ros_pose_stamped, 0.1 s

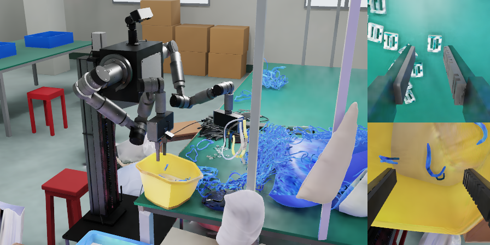R 241 -265 162, 0 0 -100, -6 -100 0, 55. L 421 168 57, 1 0 -100, 90 -43 0, 25. Camera 847 -1682 869, -32 88 -34, 94 34 0
right_pose: {position: {x: 0.2413, y: -0.2651, z: 0.1617}, orientation: {x: 1.000, y: -0.030, z: -0.002, w: 0.002}}
right_gripper: {position: 0.0549}
left_pose: {position: {x: 0.4209, y: 0.1677, z: 0.0571}, orientation: {x: 0.846, y: 0.532, z: 0.003, w: 0.000}}
left_gripper: {position: 0.0246}

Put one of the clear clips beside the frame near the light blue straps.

right_pose: {position: {x: 0.2412, y: -0.2651, z: 0.1616}, orientation: {x: 1.000, y: -0.030, z: -0.003, w: 0.002}}
left_pose: {position: {x: 0.4222, y: 0.1666, z: 0.0522}, orientation: {x: 0.850, y: 0.526, z: 0.003, w: 0.000}}
left_gripper: {position: 0.0252}
